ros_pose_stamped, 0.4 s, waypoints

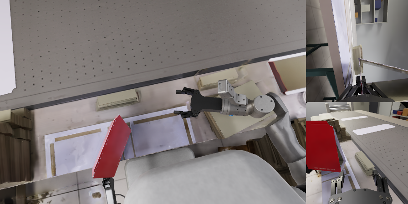R 314 -76 201, 34 93 -15, 94 -34 -1, 65. L 174 227 35, 100 3 -1, 1 0 100, 2. Camera 128 52 840, 31 -7 -95, -22 -98 0
right_pose: {position: {x: 0.3145, y: -0.0765, z: 0.2015}, orientation: {x: -0.625, y: -0.432, z: -0.530, w: 0.376}}
right_gripper: {position: 0.0650}
left_pose: {position: {x: 0.1740, y: 0.2275, z: 0.0349}, orientation: {x: 0.494, y: 0.509, z: 0.506, w: 0.490}}
left_gripper: {position: 0.0022}

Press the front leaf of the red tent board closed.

right_pose: {position: {x: 0.3413, y: -0.0723, z: 0.2064}, orientation: {x: -0.651, y: -0.400, z: -0.546, w: 0.346}}
right_gripper: {position: 0.0482}
left_pose: {position: {x: 0.1961, y: 0.2236, z: 0.0800}, orientation: {x: 0.517, y: 0.497, z: 0.492, w: 0.493}}
left_gripper: {position: 0.0000}
